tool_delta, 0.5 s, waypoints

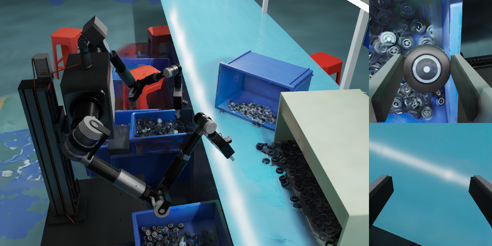R 198 1076 1317, 47 85 26, 48 0 -88, 57. L -37 1190 1830, 0 100 0, -1 0 -100, 33. Camera 1172, 0 56 83, 100 0 0

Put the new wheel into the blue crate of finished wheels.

R500500500500500500499 L476436624501499499483
